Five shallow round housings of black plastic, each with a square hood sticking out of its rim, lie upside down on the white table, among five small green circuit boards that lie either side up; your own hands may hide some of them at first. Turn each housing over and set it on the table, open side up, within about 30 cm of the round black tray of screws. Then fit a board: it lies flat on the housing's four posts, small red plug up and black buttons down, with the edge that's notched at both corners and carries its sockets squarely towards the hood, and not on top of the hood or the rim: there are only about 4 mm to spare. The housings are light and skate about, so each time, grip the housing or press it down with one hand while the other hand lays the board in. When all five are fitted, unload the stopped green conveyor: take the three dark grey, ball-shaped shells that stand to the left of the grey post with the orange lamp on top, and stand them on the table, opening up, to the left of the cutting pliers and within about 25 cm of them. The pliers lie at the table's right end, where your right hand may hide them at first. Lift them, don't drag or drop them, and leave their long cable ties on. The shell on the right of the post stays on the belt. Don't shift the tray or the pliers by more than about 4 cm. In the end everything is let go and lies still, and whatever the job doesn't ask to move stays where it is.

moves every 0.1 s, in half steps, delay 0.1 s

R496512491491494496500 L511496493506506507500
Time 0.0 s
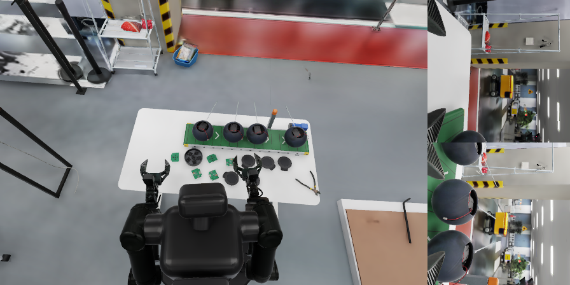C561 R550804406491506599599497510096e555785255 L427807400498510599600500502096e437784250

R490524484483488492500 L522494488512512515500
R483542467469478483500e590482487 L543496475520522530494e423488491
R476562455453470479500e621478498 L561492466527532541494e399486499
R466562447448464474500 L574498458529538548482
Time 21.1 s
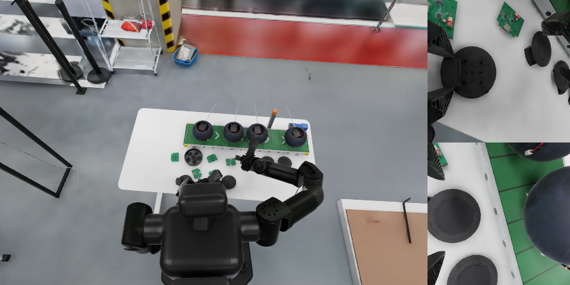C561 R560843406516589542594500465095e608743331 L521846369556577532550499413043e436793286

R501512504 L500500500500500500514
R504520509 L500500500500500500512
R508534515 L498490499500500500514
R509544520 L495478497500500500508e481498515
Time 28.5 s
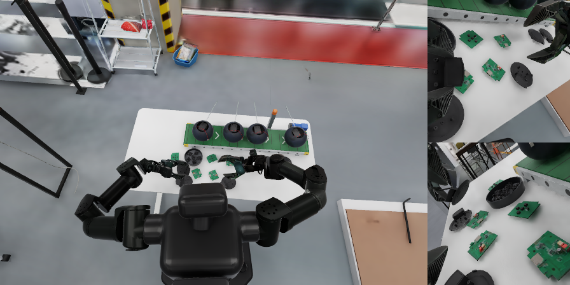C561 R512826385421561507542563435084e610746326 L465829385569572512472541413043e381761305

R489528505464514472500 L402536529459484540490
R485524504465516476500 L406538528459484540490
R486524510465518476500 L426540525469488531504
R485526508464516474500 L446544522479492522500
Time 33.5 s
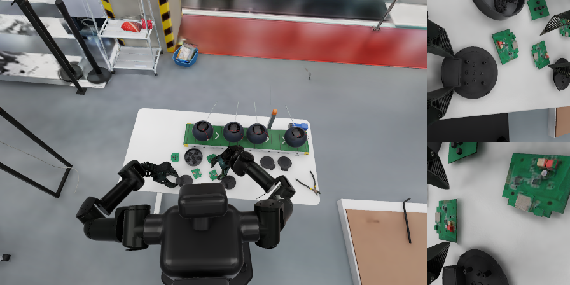C561 R505849385455587480540500408075e581774328 L455846374562579500500500400043e382763301

R501500496500500502477 L498502499500500500493
R501500498500502500481 L500502498500500500493
R502500500500502500487 L500502498
R502500500500500500493
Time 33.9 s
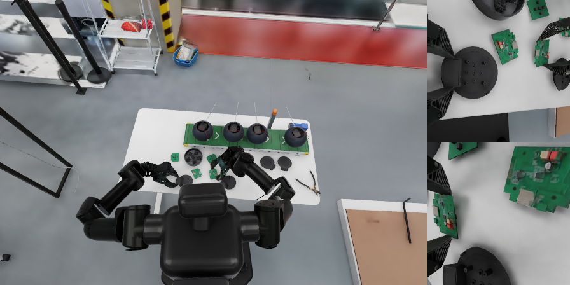C561 R505849385454587480539500408060e581774327 L455846374562579500500500400043e382763301

R502500500500500500493
R502500501500500500493
R496490499
R489478497500502500490
R456464489494510500490
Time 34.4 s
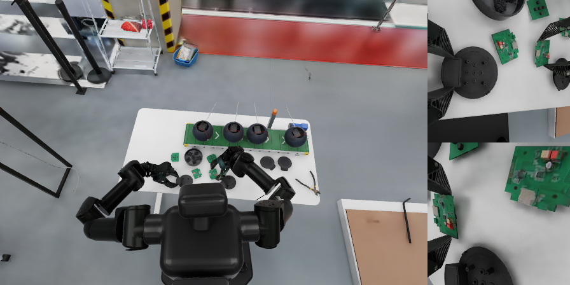C561 R503847384454586480539499408060e580775328 L455846374562579501500500400043e382763301

R429460481489516499490
R386466467485518500490
R370480461483522498490
R364494461484522500490
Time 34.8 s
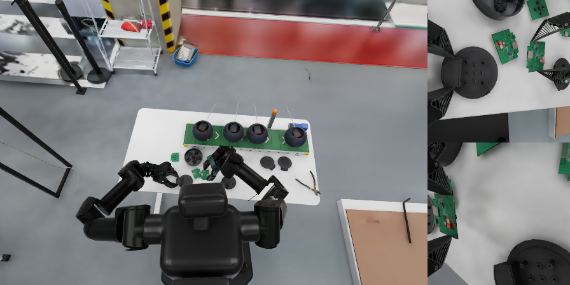C561 R485842379453586478522488403060e570777329 L455846374562579501500500400043e381763301

R373504464484522500490
R408508472487516499490
R437506479492508500490e457496511
R473506492e484494510
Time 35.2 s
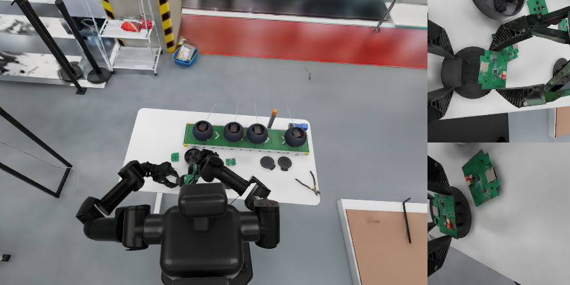C561 R465844373450583476510478403060e555780330 L455846374562579501500500400043e381763301

R494500500
hold
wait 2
R496504501500498498490
R492512500497496497490
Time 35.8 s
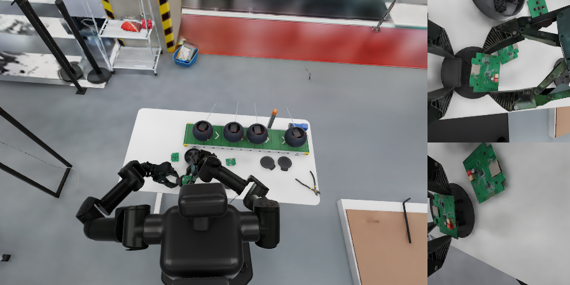C561 R465844373451584476510478403060e553779331 L455846374562579501500500400043e381763301

R489516499497496497490
R489518499497496497490
R491514498
R491514498
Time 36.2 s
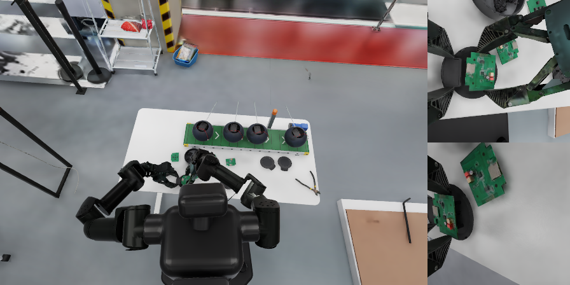C561 R464846373453584472512475404059e550778333 L455846374562579501501500400043e381763301

R500500500500500500490
hold
R500500500
R501500498
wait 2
